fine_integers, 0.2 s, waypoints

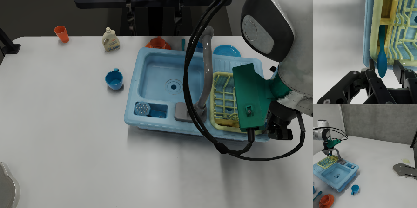R 685 259 120, 1 17 -99, -100 9 1, 38. Camera 867 -19 590, -46 0 -89, 1 100 0
68493,25850,12024,-20299,22288,1800,3752

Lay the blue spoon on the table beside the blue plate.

68931,26016,11813,-20228,22352,1774,3759
